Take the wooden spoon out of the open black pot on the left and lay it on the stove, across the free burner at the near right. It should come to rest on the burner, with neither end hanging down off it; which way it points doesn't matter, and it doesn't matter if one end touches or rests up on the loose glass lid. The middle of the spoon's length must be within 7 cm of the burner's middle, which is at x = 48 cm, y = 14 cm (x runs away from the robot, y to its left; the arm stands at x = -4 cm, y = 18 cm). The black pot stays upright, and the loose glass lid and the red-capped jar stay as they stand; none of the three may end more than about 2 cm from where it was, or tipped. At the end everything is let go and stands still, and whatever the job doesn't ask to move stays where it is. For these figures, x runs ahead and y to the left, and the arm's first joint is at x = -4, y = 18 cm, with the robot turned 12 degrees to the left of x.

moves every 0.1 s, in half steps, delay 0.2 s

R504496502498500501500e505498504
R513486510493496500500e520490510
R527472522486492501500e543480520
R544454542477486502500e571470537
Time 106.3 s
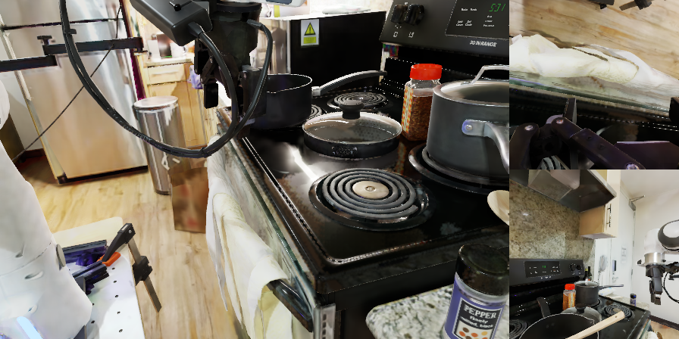C526 R485540365484596523448472580088e383446318

R558440564466482505500e601462554
R567432589459478506500e627460575
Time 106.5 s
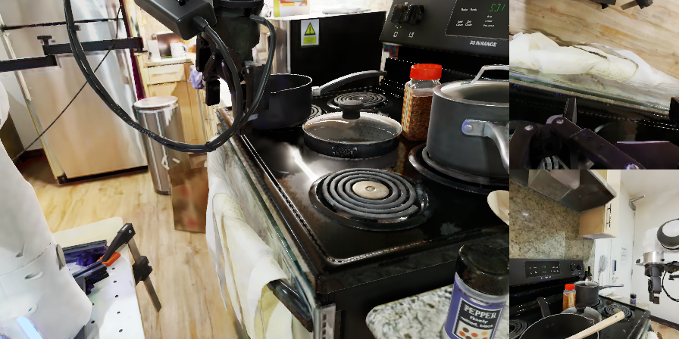C526 R486539367484597521446474580088e385445319

R572432619455474507500e645462593
R567436645455472507500e656470610
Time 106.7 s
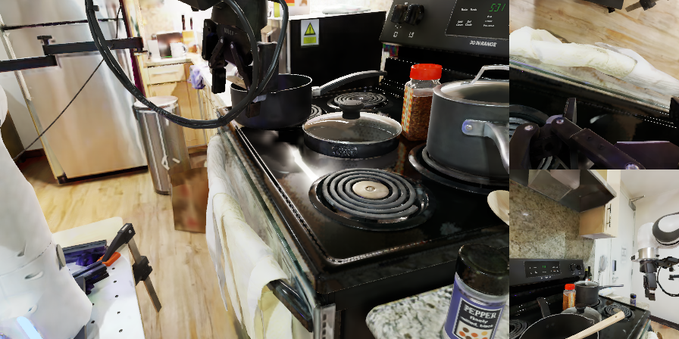C526 R489534371484598513442479579088e389443322

R559446668454470505500e658482624
R546454683456470505500e654498634
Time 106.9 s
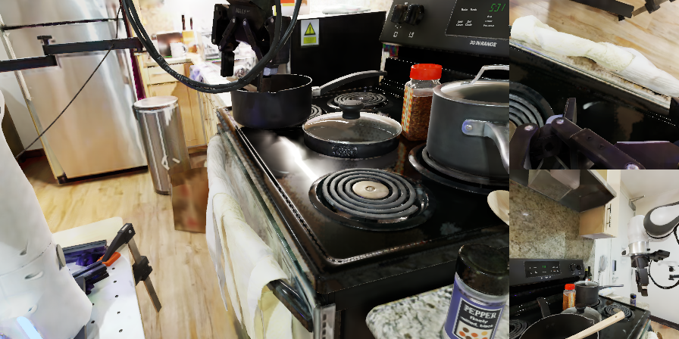C526 R493529380483598503436487576088e398441327

R529464688460470503500e644512637
R514472685466474501500e628524634
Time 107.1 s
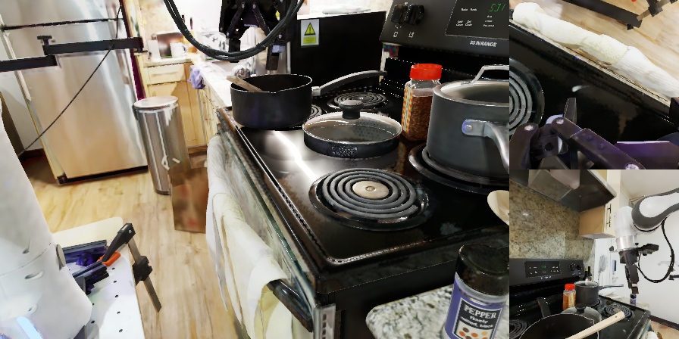C526 R495525393483598491430494571088e407439334

R502480669471478502500e610534622
R495484646477482502500e592536609
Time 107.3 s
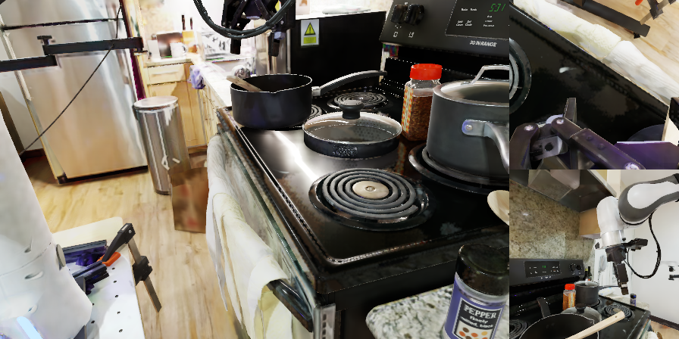C526 R496523408484597481424500565088e416439343

R496486614483486500500e572536589
R501486577487492500500e549528565
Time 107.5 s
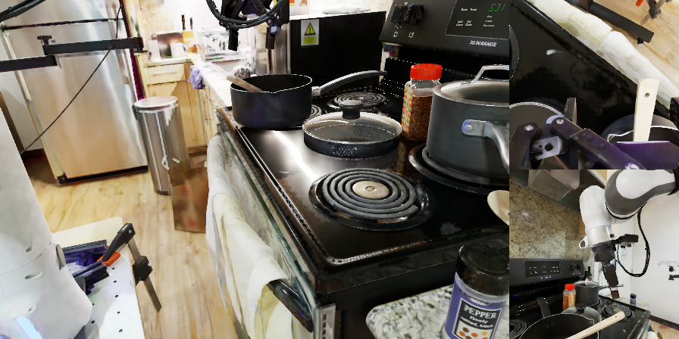C526 R494523421485595474420504560088e423441351

R507486540490496500500e533520540
R511484514492500499500
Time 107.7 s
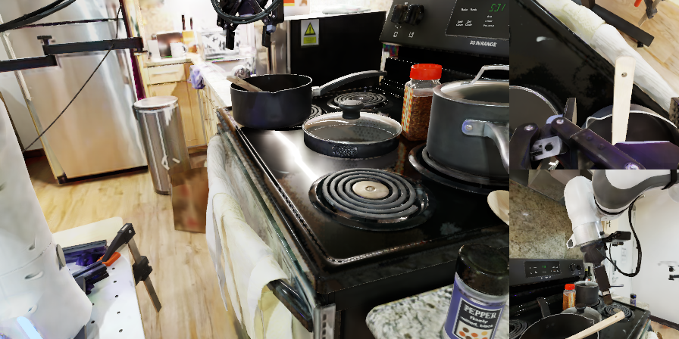C526 R493523430486594470417505556088e428443357

R511484502494502499500
R509486498
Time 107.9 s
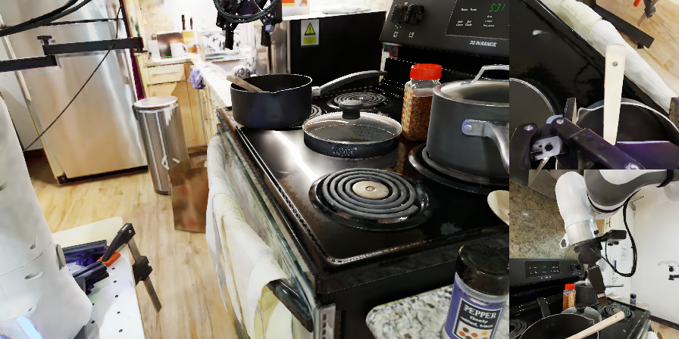C526 R492523433486594469416506555088e430444360

R508486497
R506488495
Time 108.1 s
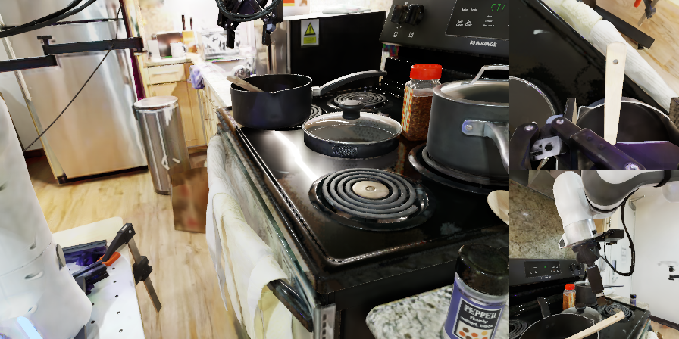C526 R493523434486594468416506555088e430445361

R506490498
R504496499
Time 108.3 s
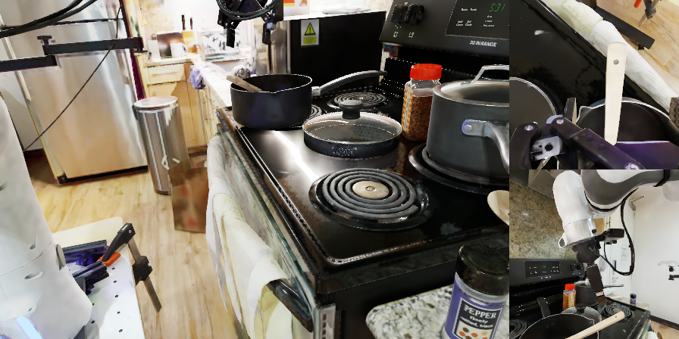C526 R493522433486594468417506555088e431445361

hold
hold
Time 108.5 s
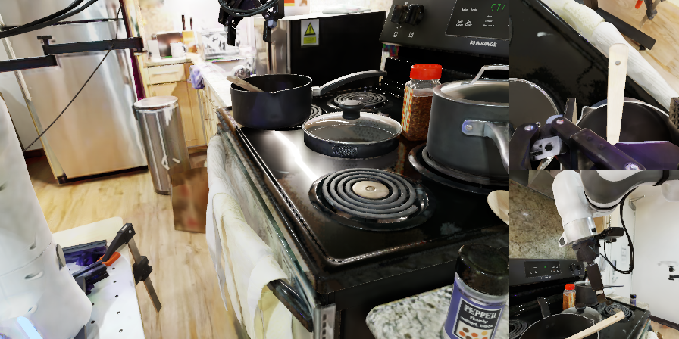C526 R494521433486593467417507555088e431445361

hold
hold
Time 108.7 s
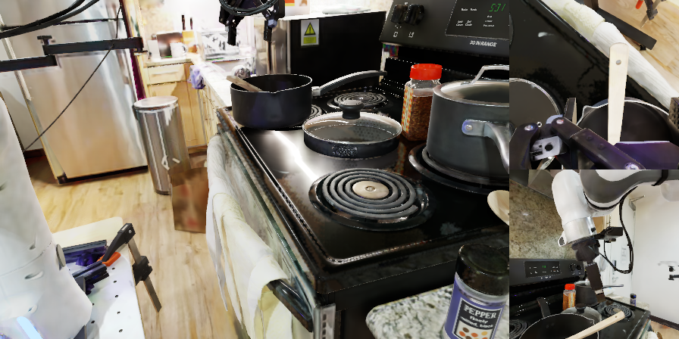C526 R494521433486593467417507555088e431445361

hold
hold
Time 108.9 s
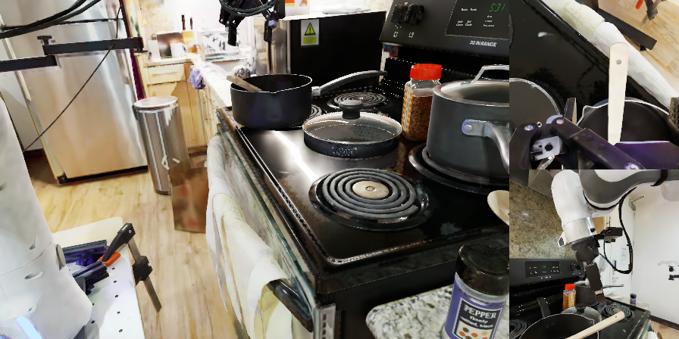C526 R494521433486593467417507555088e431445362

R496514495500500500474
R494530492500500500474
R488556484500500500476
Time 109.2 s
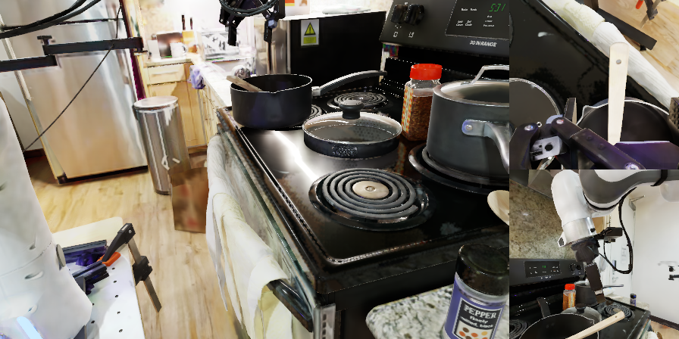C526 R494521433486593467417507555087e431445362

R487578480502500499487
R486594478
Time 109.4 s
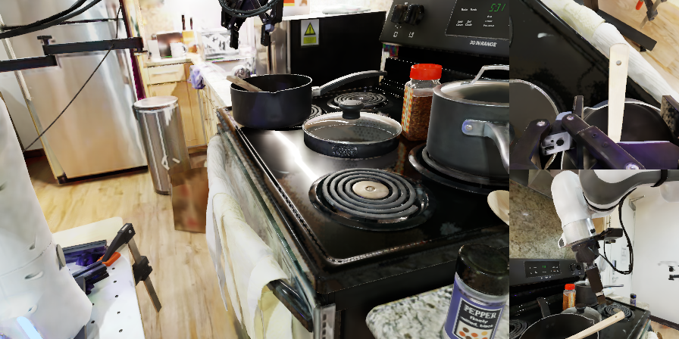C526 R494522433485593466417507555071e431445362

R485596476
R486582478
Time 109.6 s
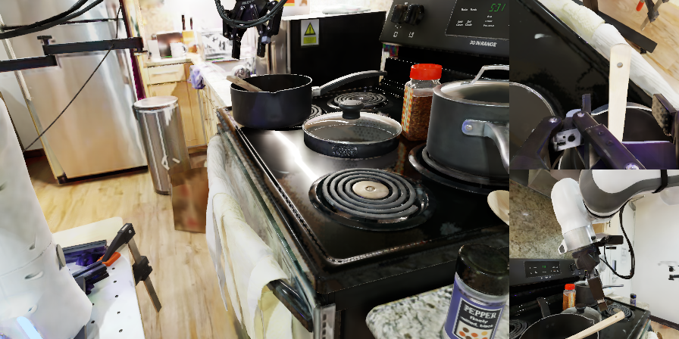C526 R493528432485593465417507555062e432445362

R487568480
R491542484505500496500
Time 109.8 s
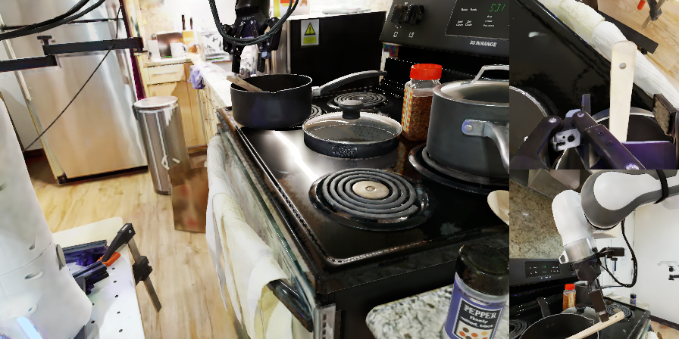C526 R492535431485592465417507555062e432445362

R494524489505500496500
R497510492506500495460
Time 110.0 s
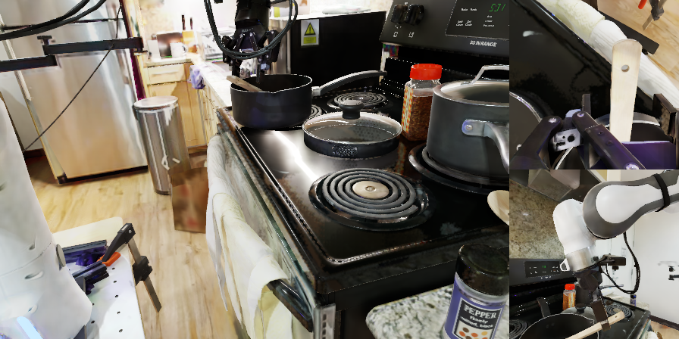C526 R491540430484592465417507555062e432445362

R498504494506500495460
R497504492505500496460
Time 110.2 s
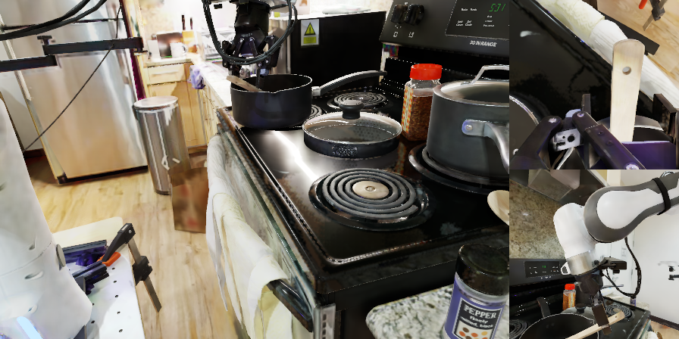C526 R491542429484592465417507555061e432445362

R497502492505500496460
R494502492505500496461
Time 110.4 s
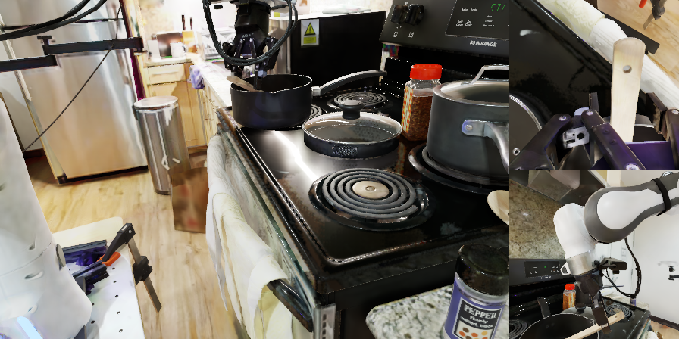C526 R491542430485592465417507555045e432445361

R495500494503500498471
R495500494502500499476
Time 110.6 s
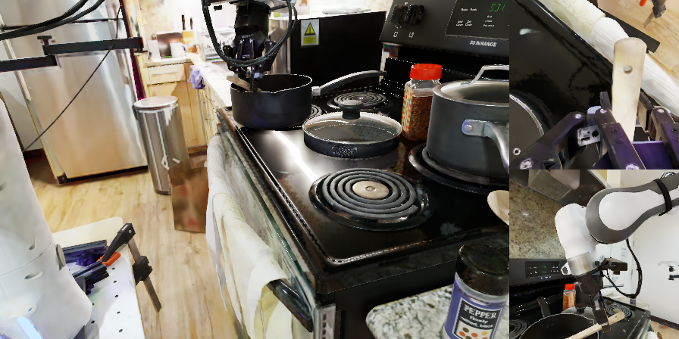C526 R491542429485593466417507555027e431445361

R498500497500500500477
R499502498501500502477
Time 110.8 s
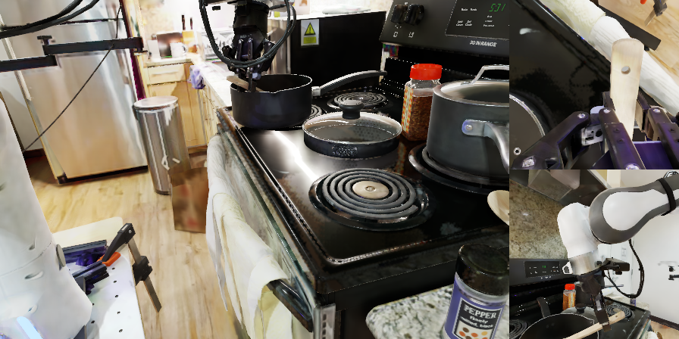C526 R491542429486593467417507555024e430444360

hold
hold
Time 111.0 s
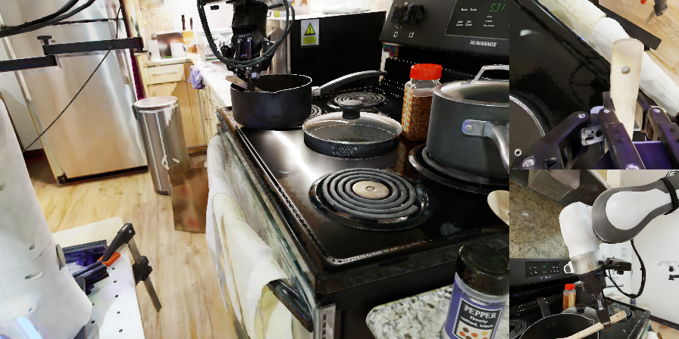C526 R491542428487593467417508555024e429444359

hold
hold
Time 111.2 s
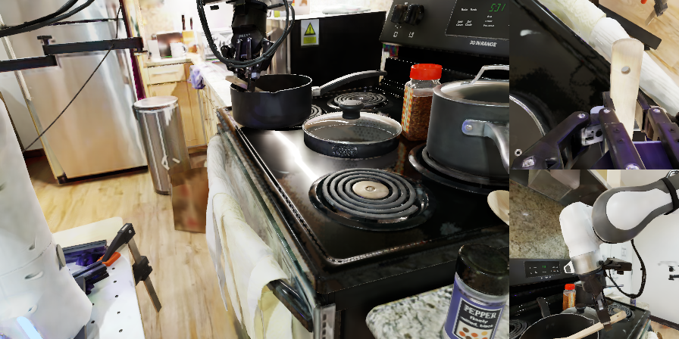C526 R491542428487594467417508555024e429444359

R495490496503500500490
R491478492506500498490
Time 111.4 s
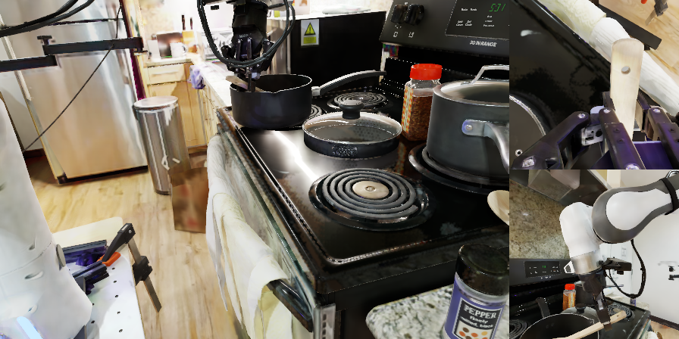C526 R491542428487594467417508555024e429444359

R485456484517500492490
R478436477528500487490
R476428475538500481490
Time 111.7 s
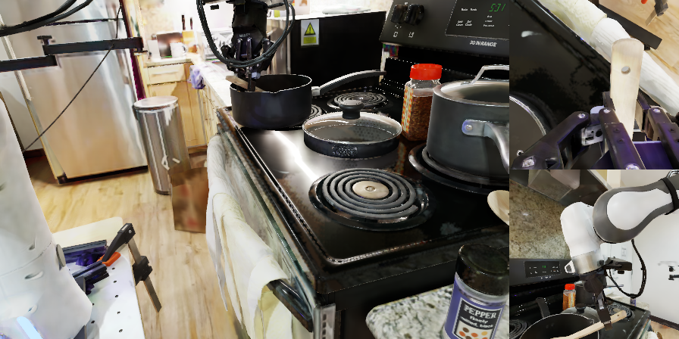C526 R491541428487594468417508556024e428443358

R476428475544500479490
R476436475547500479490
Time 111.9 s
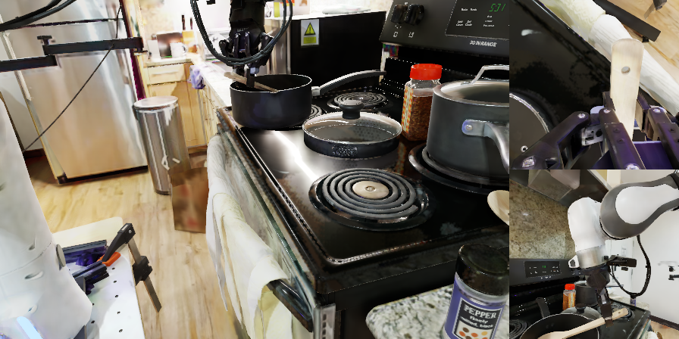C526 R490538427490596474418507557024e424442354

R479444478547500479490
R481456482540498483490
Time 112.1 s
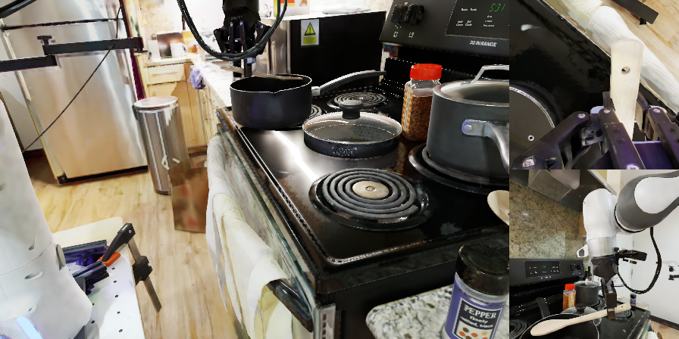C526 R490532426495599485419505558024e417440347

R484464485534498485490
R487476490522498489490
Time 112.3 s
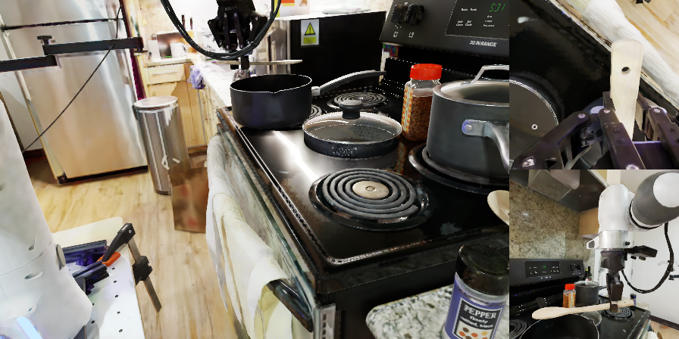C526 R489528425500600496419502559024e409439340

R490484497514498495490
R494490502508496497490
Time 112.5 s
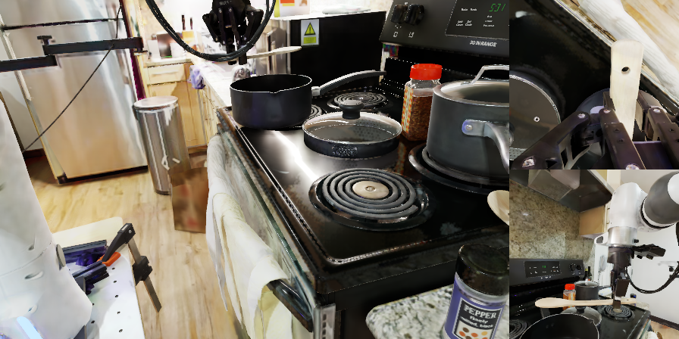C526 R488526424504600504419501559024e404439334

R498492507504496499490
R500494507
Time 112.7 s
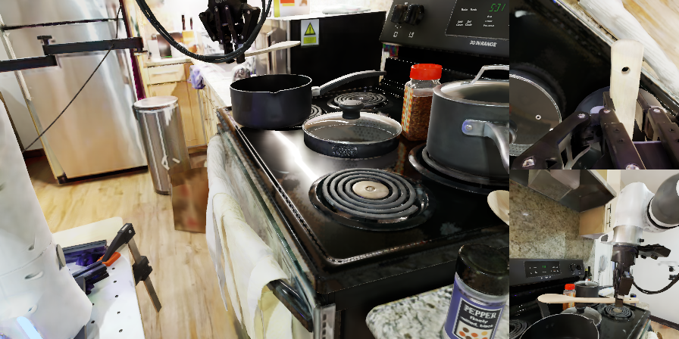C526 R487526423505600507420500560024e401439332

R500492510
R500492507
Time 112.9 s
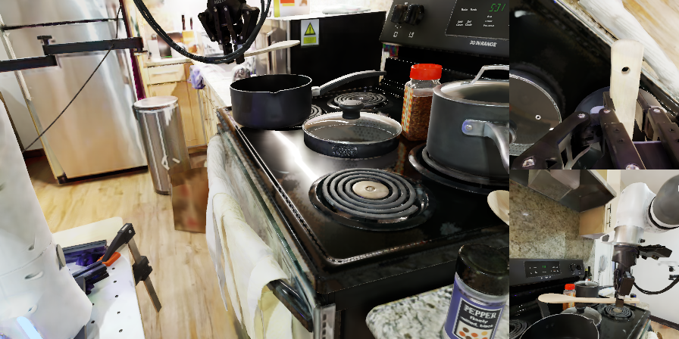C526 R487526422506600507420500559024e401439331

R501492504
R501494504
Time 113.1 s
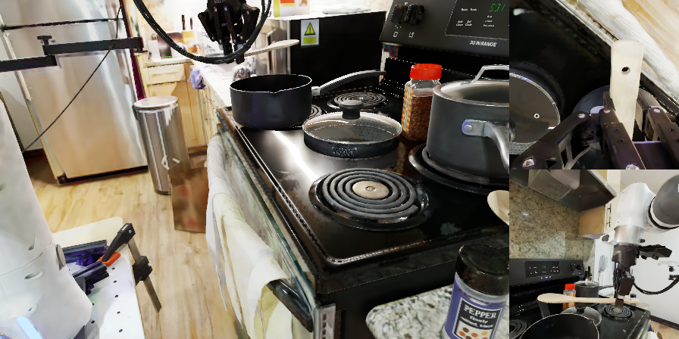C526 R487526423506600508419500559024e401439331

R502494503
R501496502
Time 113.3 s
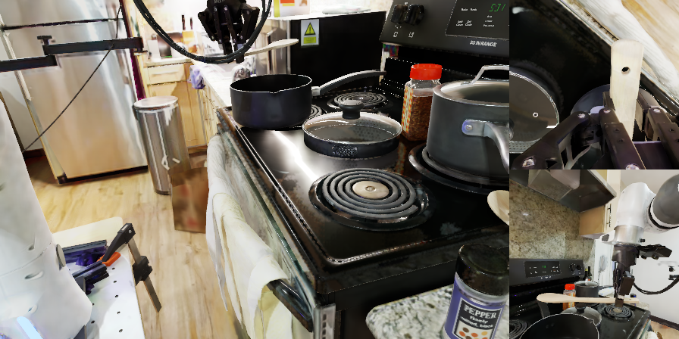C526 R487525423506599508419500558024e401439331

hold
hold
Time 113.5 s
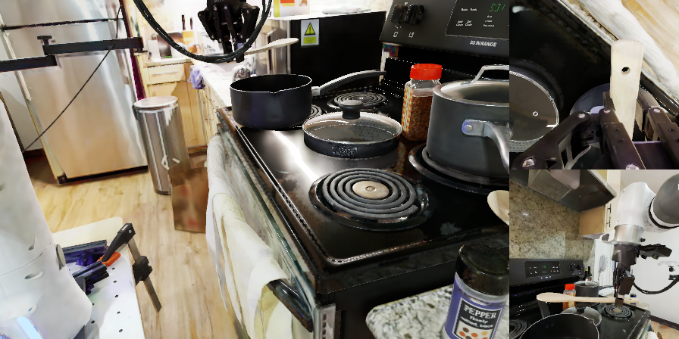C526 R487525423506599509419500558024e401439331

hold
hold
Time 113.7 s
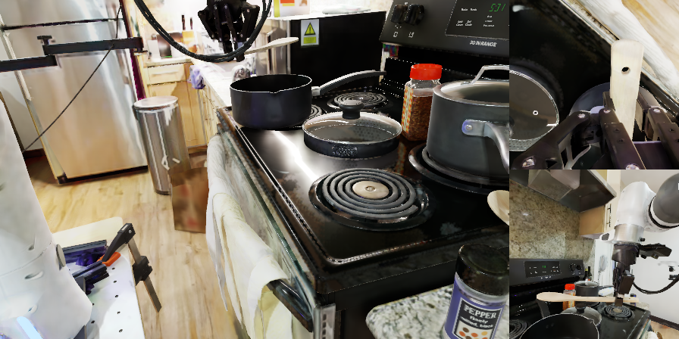C526 R487525423506599509419500558024e401439331

R505502484500504500490
R512502469498508501490
R519504443498512501490
R523504420498516501490
R523506405498518501490
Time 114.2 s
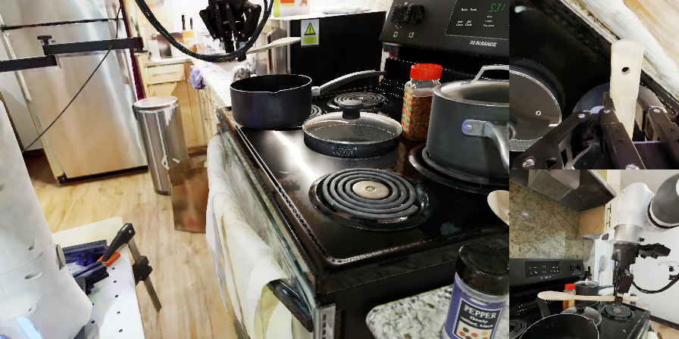C526 R489524422506599509420499560024e401440331

R522506396497520500490
R520508394497518500490
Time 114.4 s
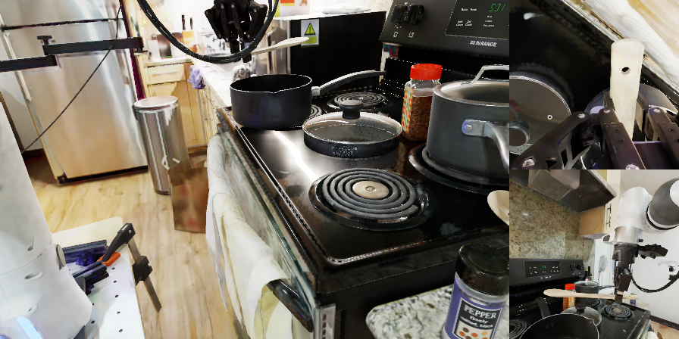C526 R491525417506599509422498563024e400440330

R518508394496518498490
R519510393493518498490
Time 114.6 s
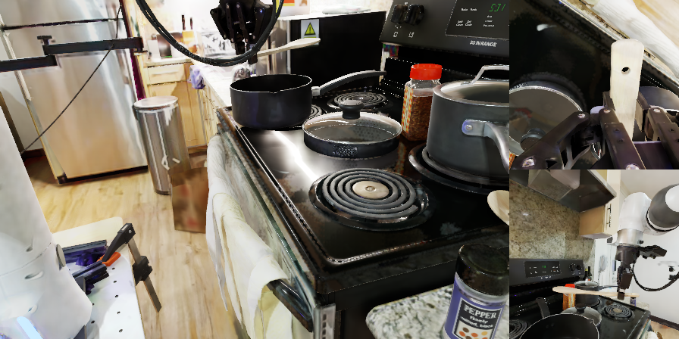C526 R494525411505599510426497567024e398440328

R519510393493518498490
R520514394493518498490
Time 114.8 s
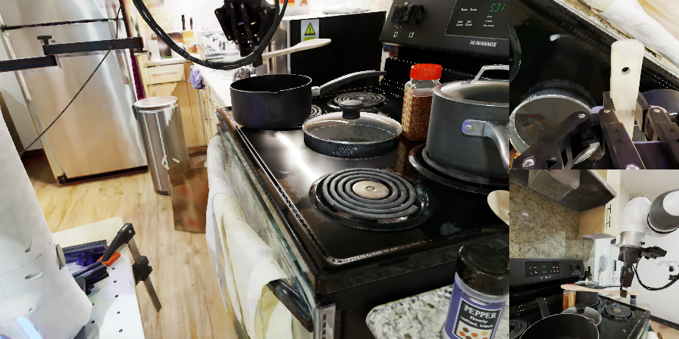C526 R496525404506599510429497571024e396441327

R520516394493518498490
R520522394493518498490
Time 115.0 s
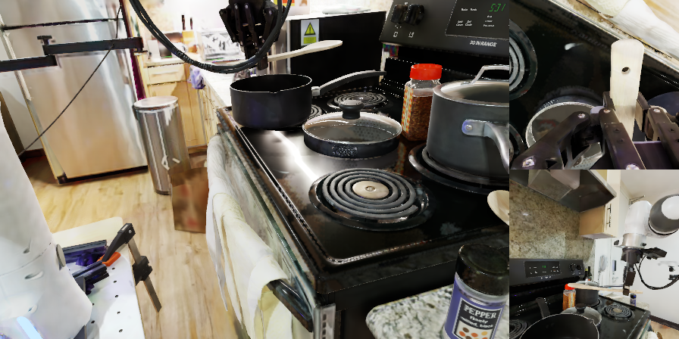C526 R499525397506599510433497574024e394441326

R522526396494516499490
R522534400494516499490
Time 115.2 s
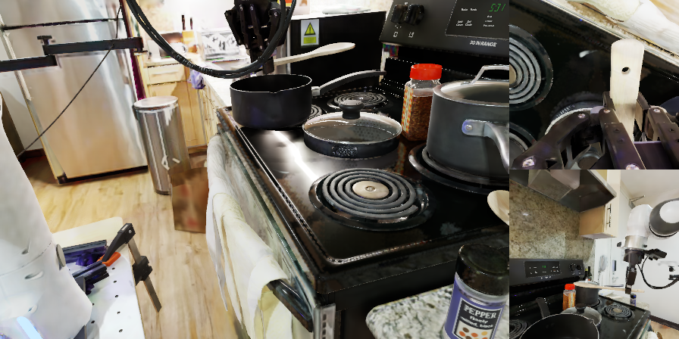C526 R501526390506599509437497578024e393442325

R523538405495514496490
R524546409495514496490
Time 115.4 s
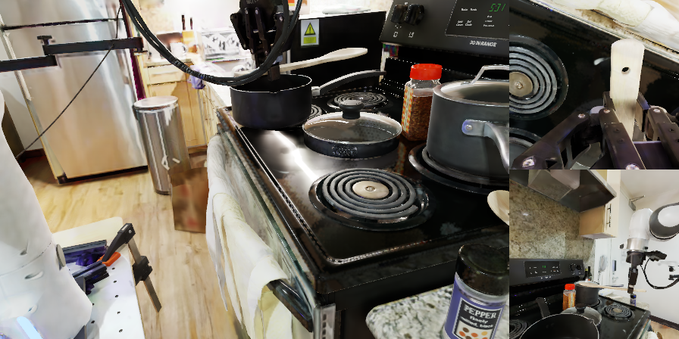C526 R503528383506599509441497580024e392442324

R525552414494512495490
R525558416495512496490
